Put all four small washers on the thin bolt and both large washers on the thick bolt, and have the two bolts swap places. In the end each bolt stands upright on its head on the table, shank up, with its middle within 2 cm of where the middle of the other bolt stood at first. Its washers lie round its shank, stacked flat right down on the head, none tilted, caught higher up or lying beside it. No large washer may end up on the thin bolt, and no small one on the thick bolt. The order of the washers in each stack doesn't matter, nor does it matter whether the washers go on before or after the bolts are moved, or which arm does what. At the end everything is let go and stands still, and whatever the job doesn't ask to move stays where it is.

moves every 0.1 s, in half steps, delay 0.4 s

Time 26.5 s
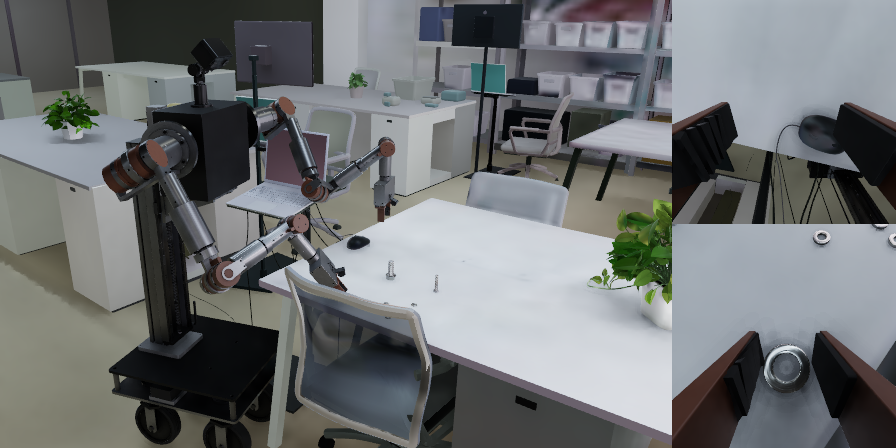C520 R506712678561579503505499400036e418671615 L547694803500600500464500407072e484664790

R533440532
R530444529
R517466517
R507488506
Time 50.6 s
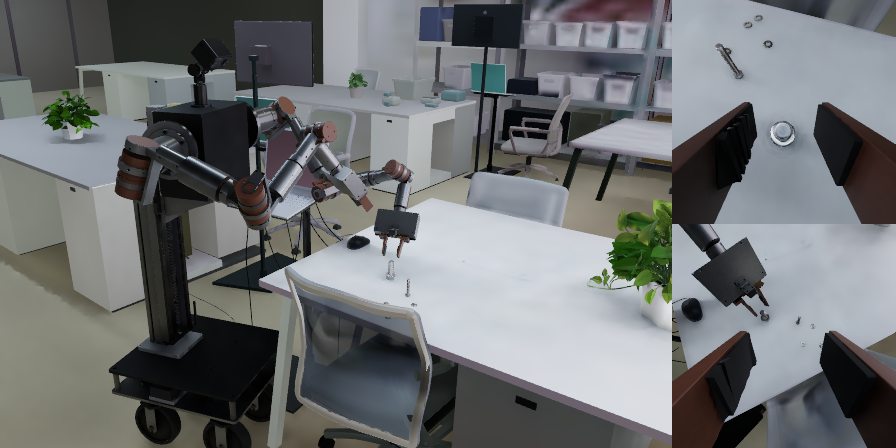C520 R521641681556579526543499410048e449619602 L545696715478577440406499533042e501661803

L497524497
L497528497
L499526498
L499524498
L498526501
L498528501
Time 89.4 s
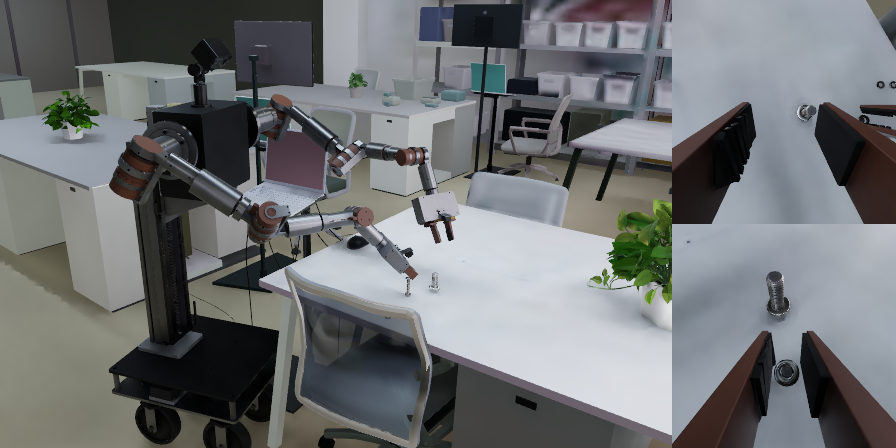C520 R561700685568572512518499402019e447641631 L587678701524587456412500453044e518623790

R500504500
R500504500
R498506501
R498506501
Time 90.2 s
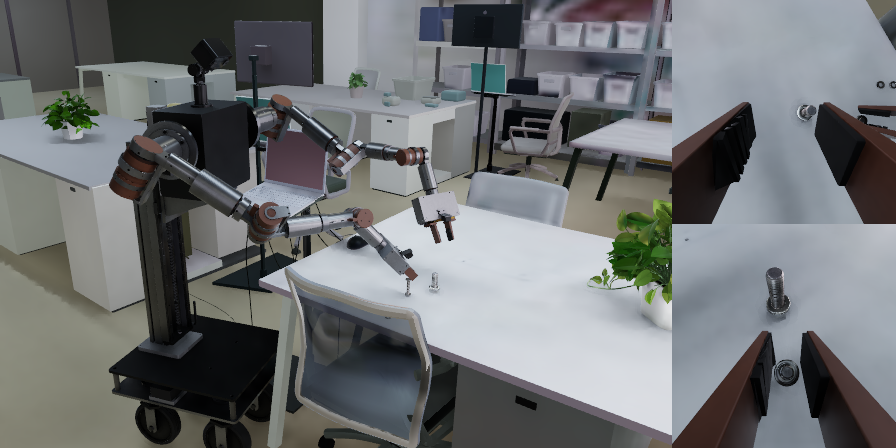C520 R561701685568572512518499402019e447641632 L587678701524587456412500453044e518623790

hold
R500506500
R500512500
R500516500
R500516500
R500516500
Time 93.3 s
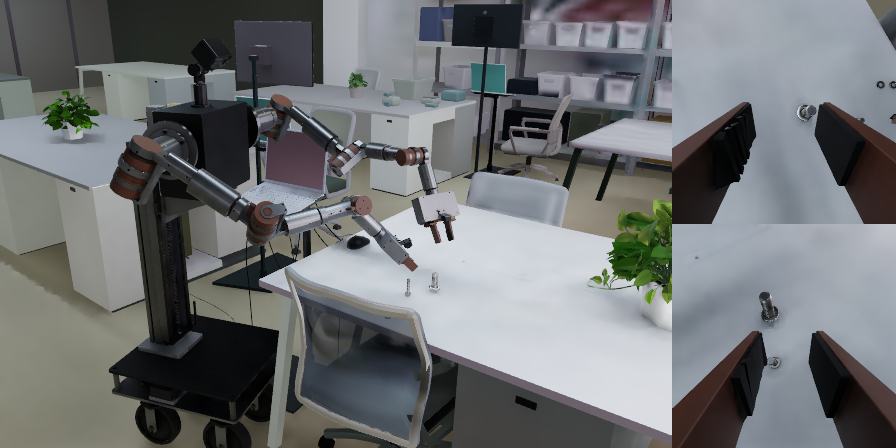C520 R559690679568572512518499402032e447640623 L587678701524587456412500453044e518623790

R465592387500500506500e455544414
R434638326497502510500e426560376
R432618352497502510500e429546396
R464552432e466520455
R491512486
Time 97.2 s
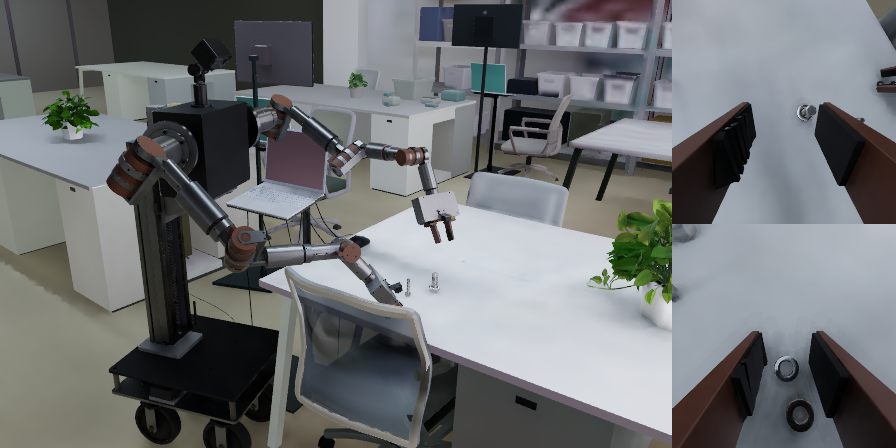C520 R548715653564576512518500402032e435650605 L587678701524587456412500453044e518623790

R500500500
hold
hold
hold
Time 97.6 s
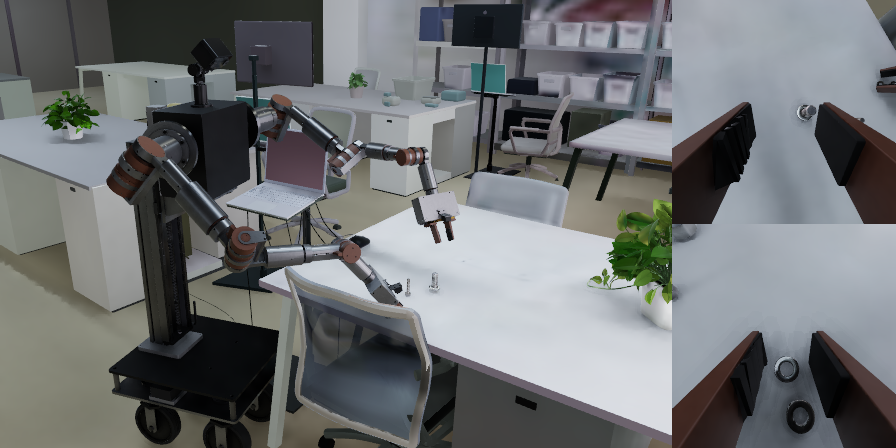C520 R548716653564576512518500402032e435650605 L587678701524587456412500453044e518623790

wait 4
R500500500500500500484
R500500500500500500484
R500502500500500500494
hold
hold
hold
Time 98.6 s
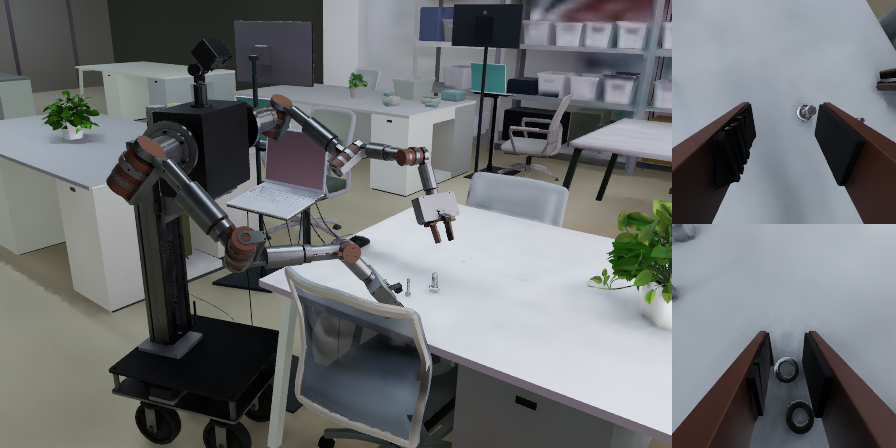C520 R548716653564576512518499402021e435650605 L587678701524587456412500453044e518623790

R500494500500500500507
R500488500
R501476497
R503466497
R508458510
R511454524
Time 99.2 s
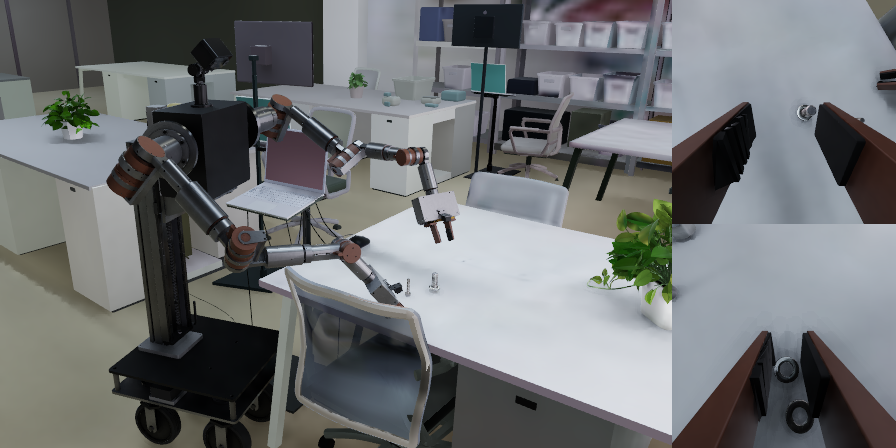C520 R548716653564576511518500402019e435650604 L587678701524587456412500453044e518623790

R515448535
R517442541
R516444539
R513448536
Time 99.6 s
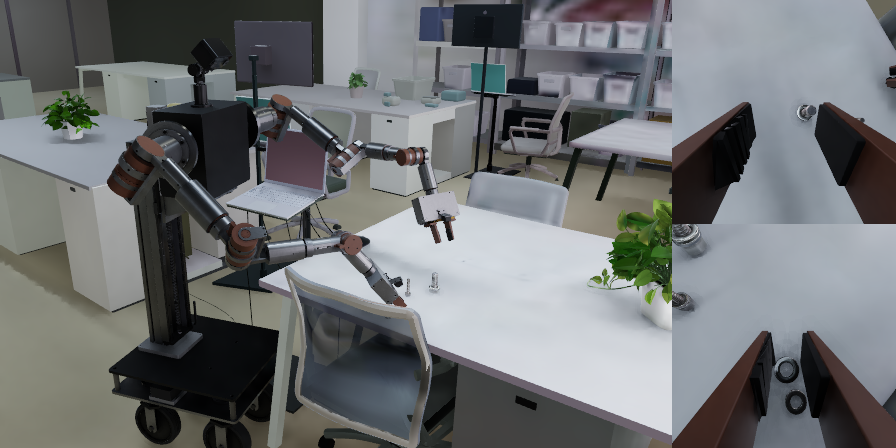C520 R549708654563577511518499402019e437647605 L587678701524587456412500453044e518623790

R508470521
R505490507
hold
hold
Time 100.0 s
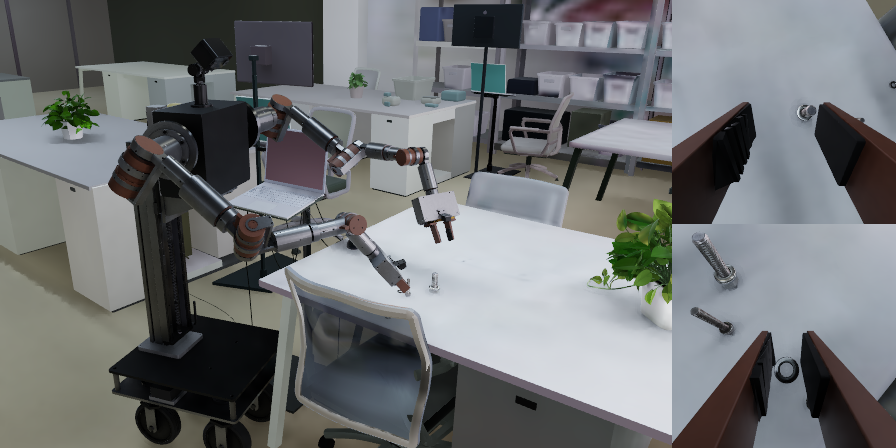C520 R552697662563577511518499402019e441643608 L587678701524587456412500453044e518623790

hold
R508500510e505498513
R525504540e517494547
R537508576e529488583
R536508598e529482602
R527508595e523480596
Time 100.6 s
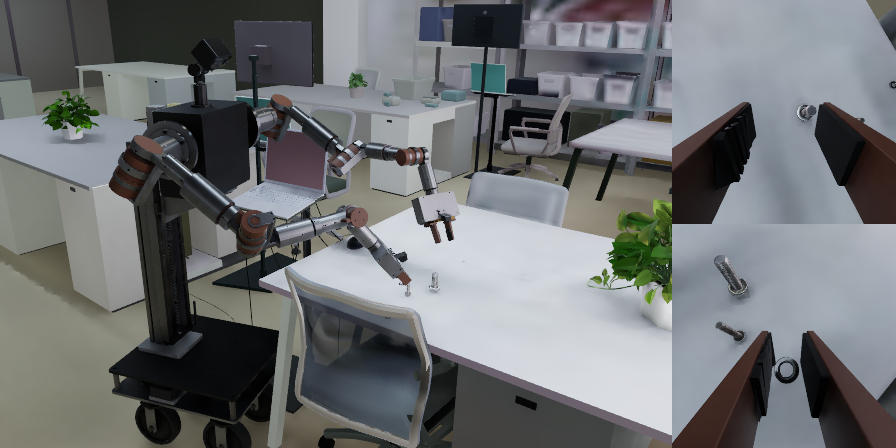C520 R553695663564576511518500402019e443642611 L587678701524587456412500453044e518623790

R512506568e514484565
R503502531e506494528
R501500508
hold
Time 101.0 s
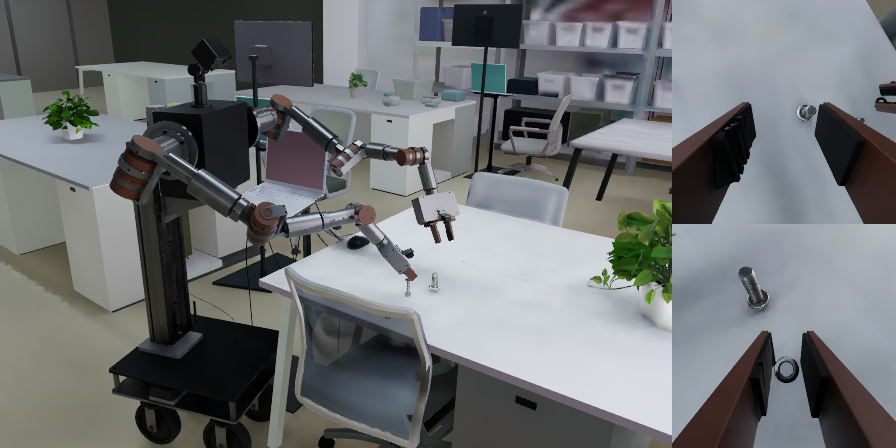C520 R559698678564576511518499402019e448639625 L587678701524587456412500453044e518623790

hold
hold
R500500500
R499502503
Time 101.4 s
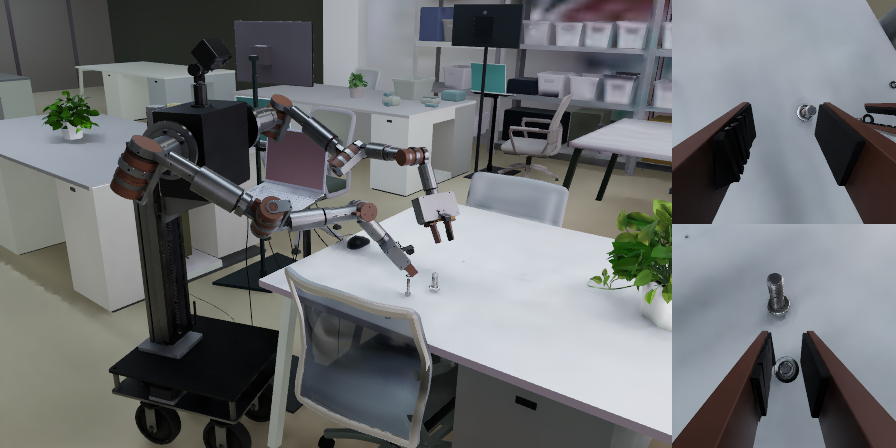C520 R560698684564576512518499402019e449638633 L587678701524587456412500453044e518623790

R499504503
R499504503
R497504503
R497504503
R499504503
hold
R500504500
R500506500
R498506501
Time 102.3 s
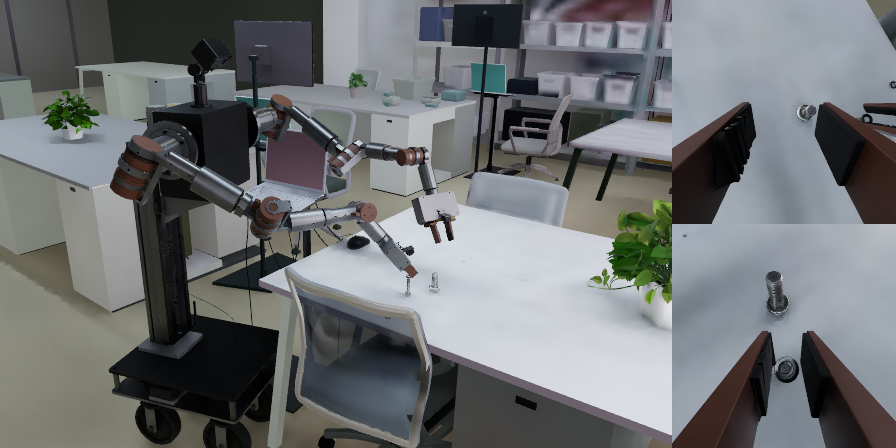C520 R560699684564576511518499402019e449638633 L587678701524587456412500453044e518623790

hold
hold
hold
hold
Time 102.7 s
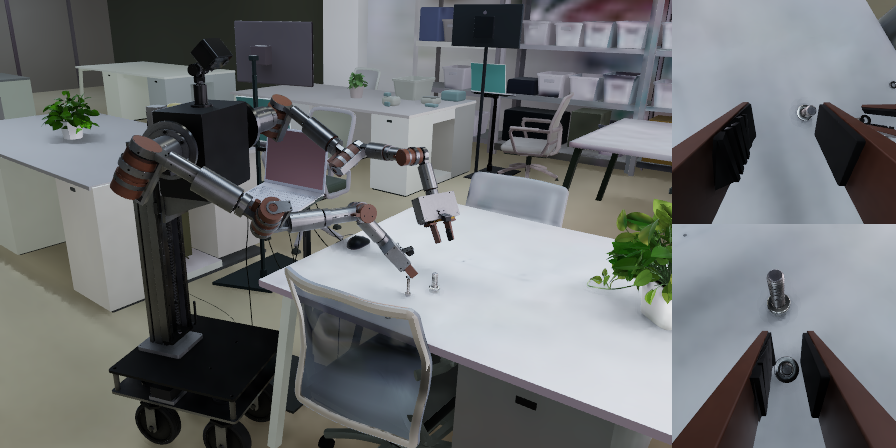C520 R560699685564576511518500402019e449638633 L587678701524587456412500453044e518623790

hold
R503498501
R504498500
R504498500
R500500500
R499502498
R499504498
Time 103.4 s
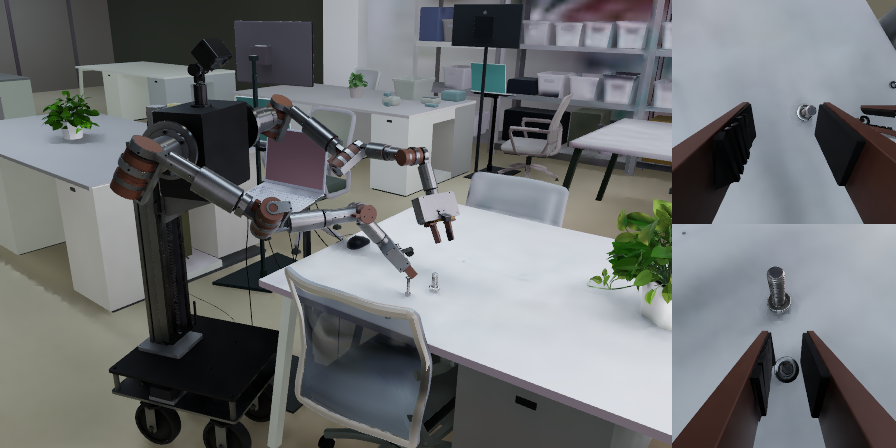C520 R560700685564576511518499402019e449638634 L587678701524587456412500453044e518623790

R499504498
R499504498
R498504501
R499504503
hold
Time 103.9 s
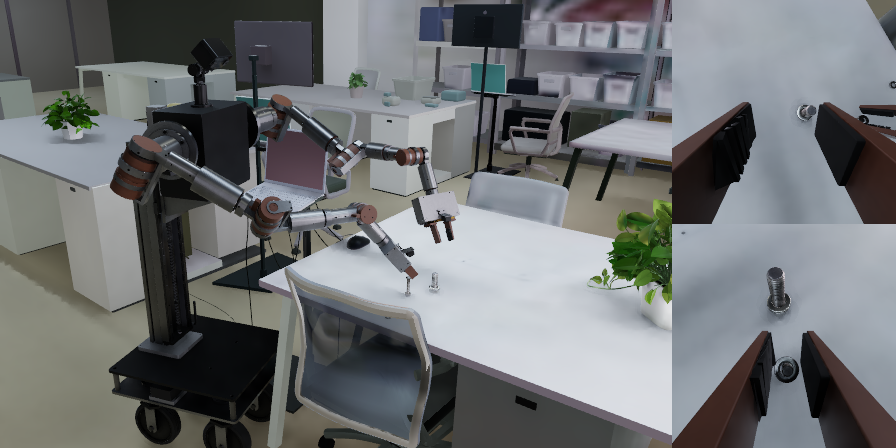C520 R561700685564576511518499402019e449638634 L587678701524587456412500453044e518623790

R500502500
R500504500
R498504501
R500504500
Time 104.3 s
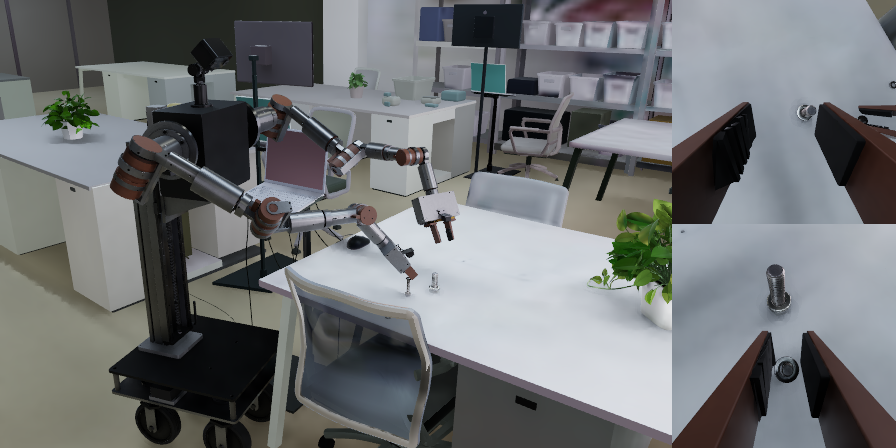C520 R560701685564576512518500402019e449639634 L587678701524587456412500453044e518623790

R500504500
R501504502
hold
hold
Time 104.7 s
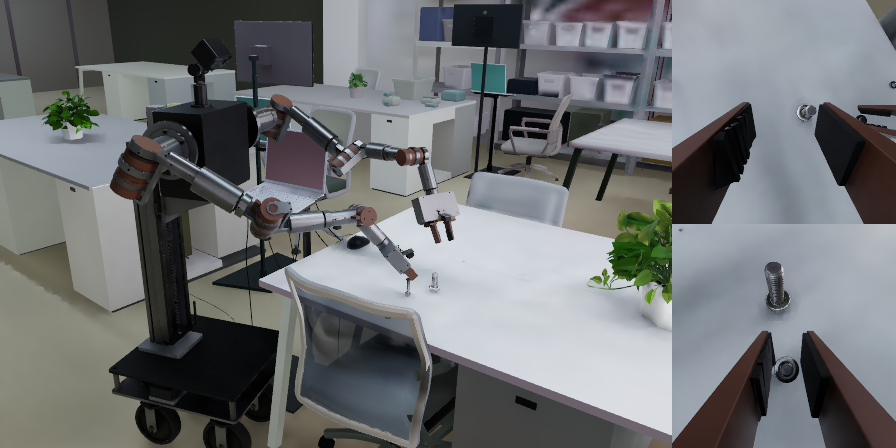C520 R560701685564576511518500402019e449639634 L587678701524587456412500453044e518623790

hold
hold
R500506500
R500510500
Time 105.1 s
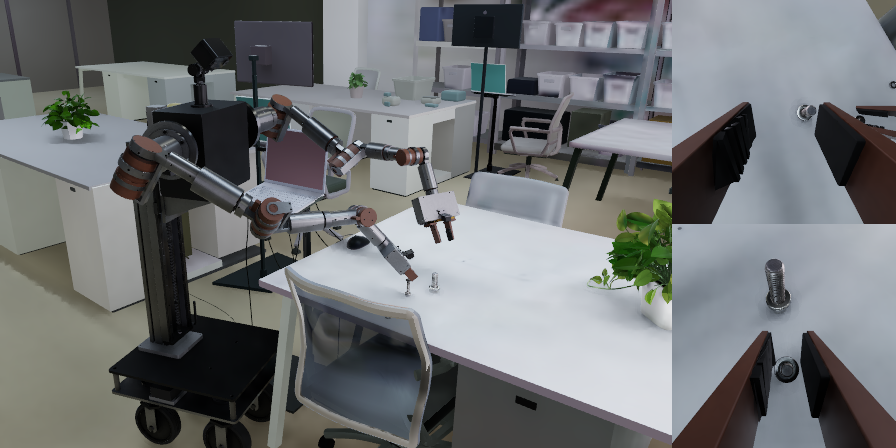C520 R560702685564576511518500402019e449639634 L587678701524587456412500453044e518623790

R500514500
R500516500
R498516501
R498516501
R500516500
R500514500
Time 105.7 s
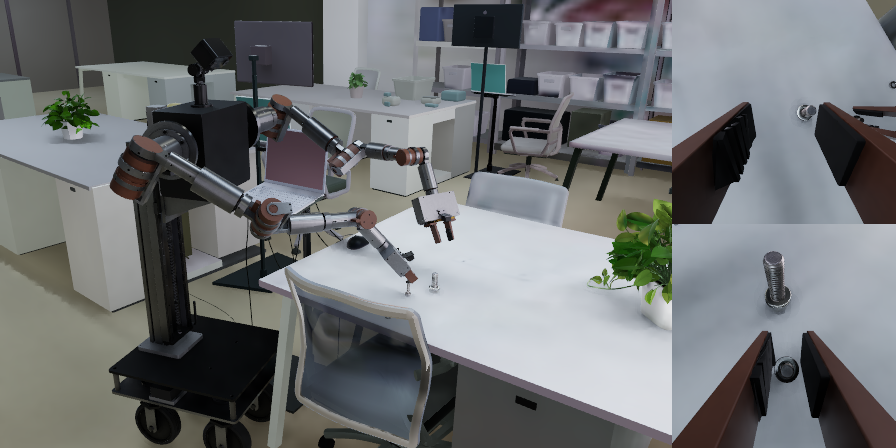C520 R561704685564576511518499402019e448639635 L587678701524587456412500453044e518623790

R500508500
R500506500
R500504500500500500514
R498502501500500500513
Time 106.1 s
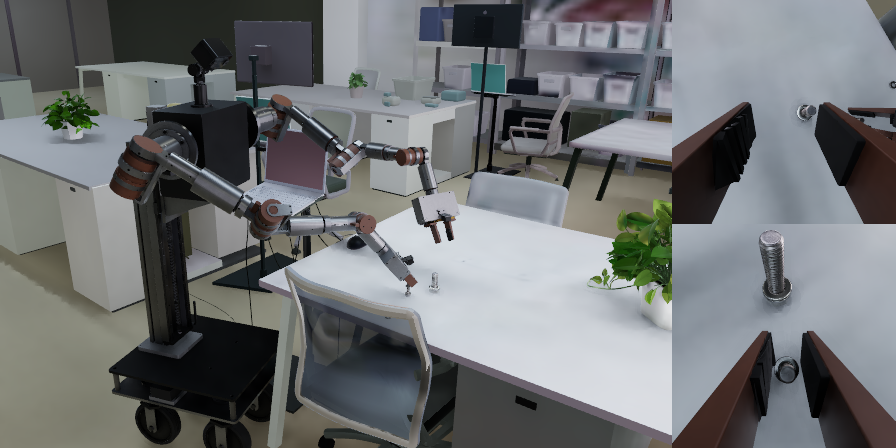C520 R561708685564576511518499402019e448640636 L587678701524587456412500453044e518623790

hold
hold
hold
hold
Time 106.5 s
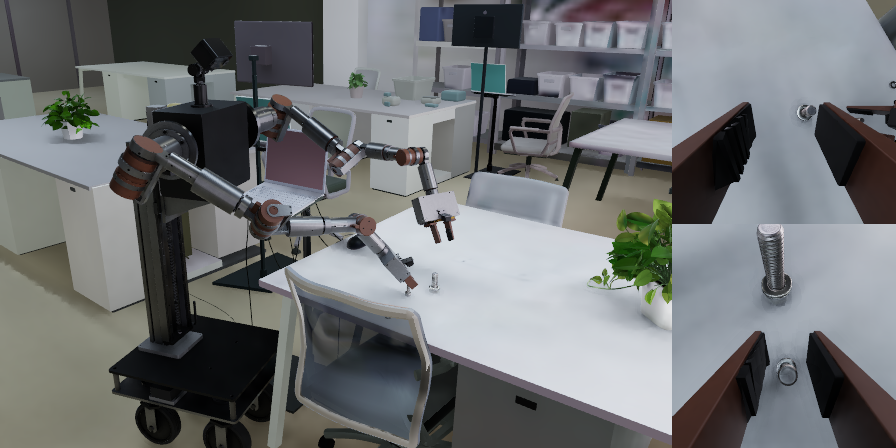C520 R560709685564576511518499402033e448640637 L587678701524587456412500453044e518623790

R501478497
R501454497
R504432499
R504420499
R504450499
R504486499
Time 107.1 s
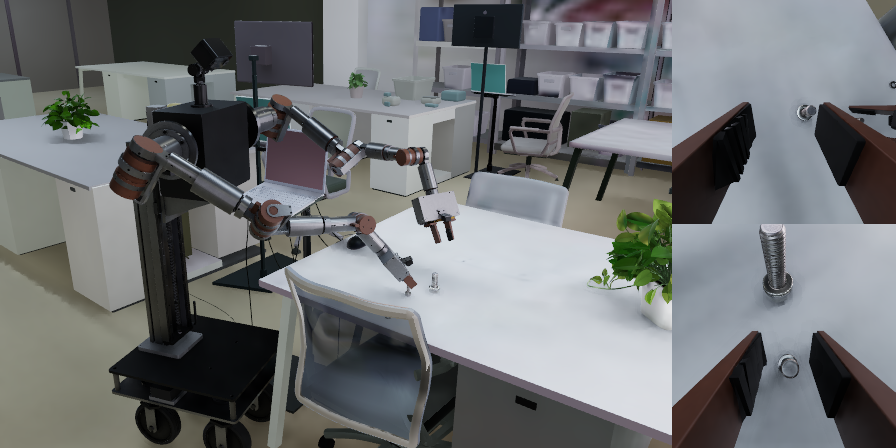C520 R560706685564576511518500402033e448640636 L587678701524587456412500453044e518623790

hold
hold
hold
R496508482e494510483
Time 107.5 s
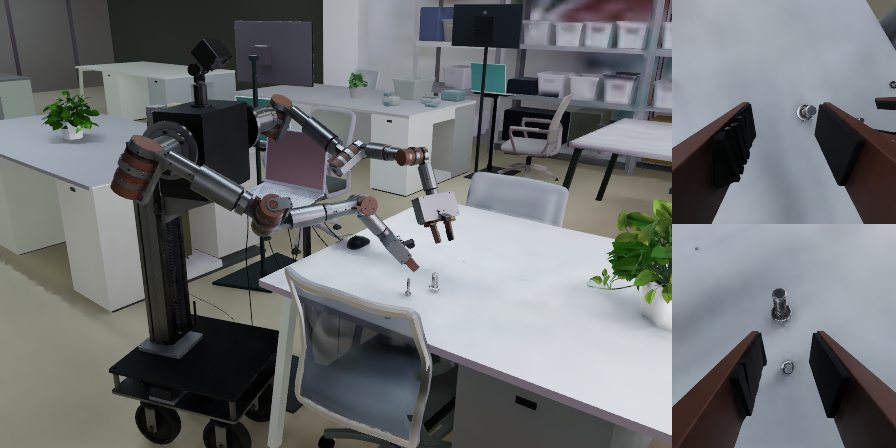C520 R561693685564575512519500402033e450636632 L587678701524587456412500453044e518623790

R483530438502502499500e480530441
R465558387e459550394
R441578358e436558368
R421580361e422554365
R415568384496500501500e423538385
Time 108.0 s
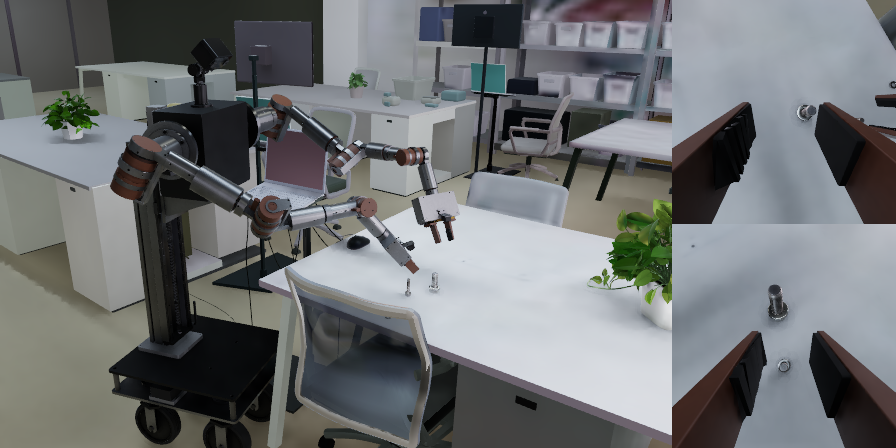C520 R560696680565575512518500402033e446640625 L587678701524587456412500453044e518623790

R437546427e447522426
R474520471e479508472
R495504493
hold
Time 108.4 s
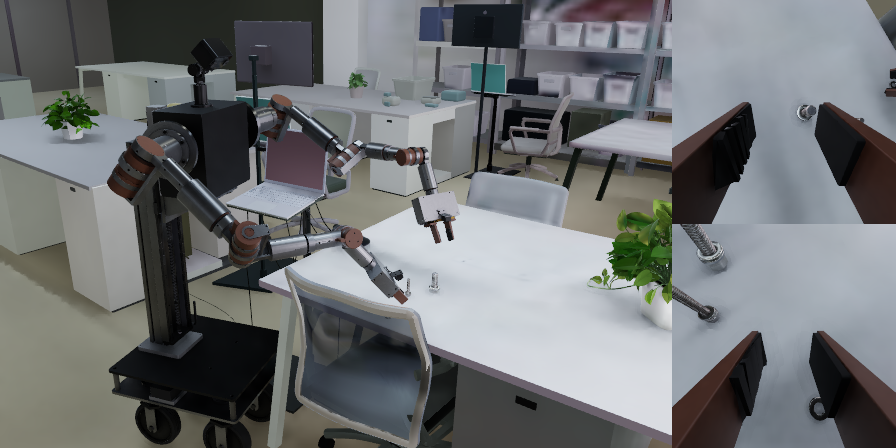C520 R547709656565575511517500402033e437648605 L587678701524587456412500453044e518623790

hold
hold
R500502500
R498504501
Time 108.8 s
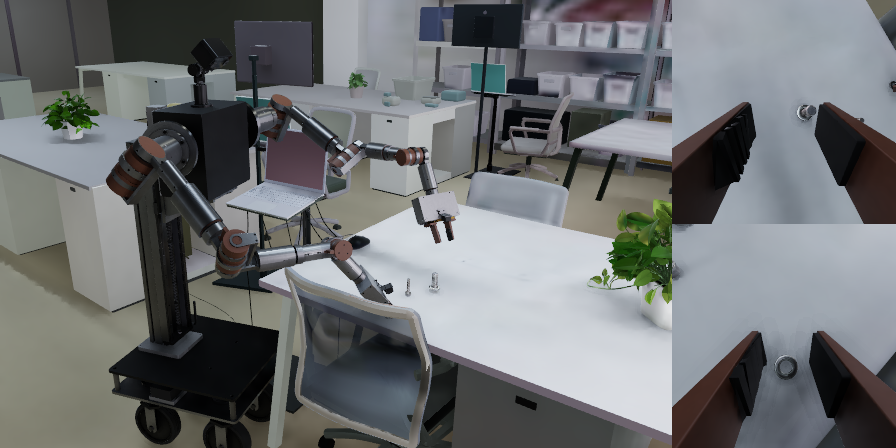C520 R541714649564576510517499402033e431651597 L587678701524587456412500453044e518623790

R497506499
R499506498
R500504500
R500504500
R499506498
R500506500
R500506500
hold
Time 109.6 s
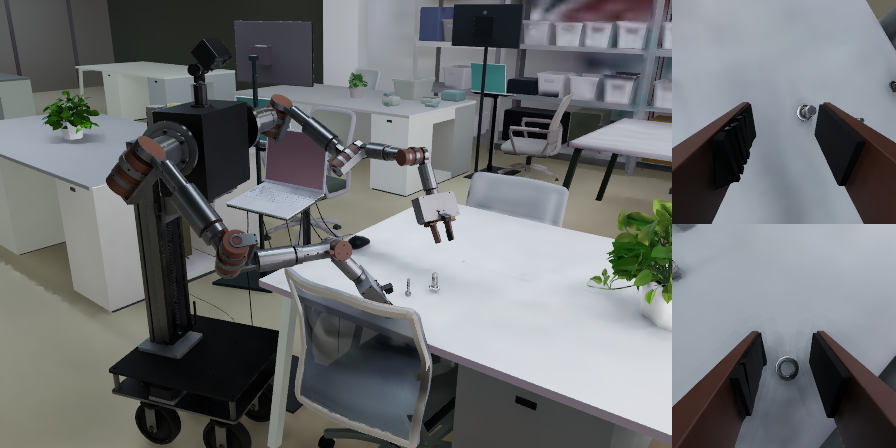C520 R541714649564576511518499402033e430651597 L587678701524587456412500453044e518623790

hold
R500502500
R500504500
R500504500
